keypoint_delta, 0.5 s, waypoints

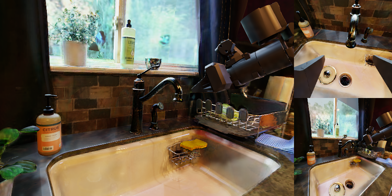R 162 54 478, -62 51 60, 70 -1 72, 86. Camera 303, 1 19 98, 100 -7 0

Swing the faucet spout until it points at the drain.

done
